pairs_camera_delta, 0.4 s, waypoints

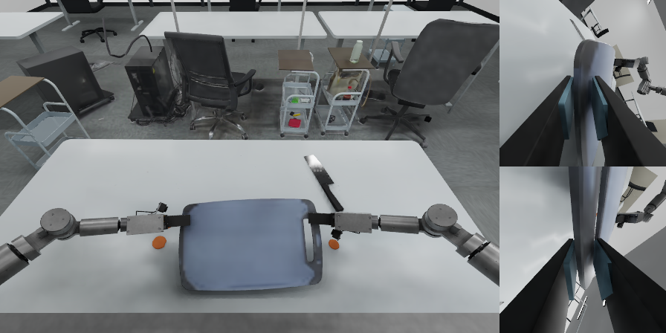R 187 150 692, -90 3 44, -44 -16 -88, 17. L -189 156 691, 90 2 44, 44 -17 -88, 17. Base. Camera 729, 0 -69 -73

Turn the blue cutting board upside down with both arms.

R: position x=+1 y=+0 z=+20 rotation rx=-5.7 ry=+5.4 rz=-1.1 grip=-4 | L: position x=-1 y=+1 z=+20 rotation rx=-5.7 ry=-5.2 rz=+0.9 grip=-3 | base forward=+0 left=+0 turn_left=+0.0
